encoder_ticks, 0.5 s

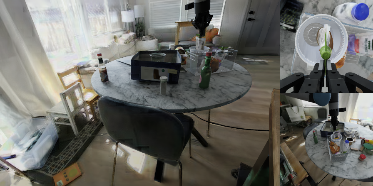R joints -216 -74 90 -109 -102 -8, 537 -287 237, -10 -19 -98, -46 -86 21, 3. Camera 277 586 334, 58 -66 -49, -77 -63 -7
-408,1212,3077,811,886,1956,3

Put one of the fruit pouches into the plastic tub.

-408,1227,3109,765,886,1957,0
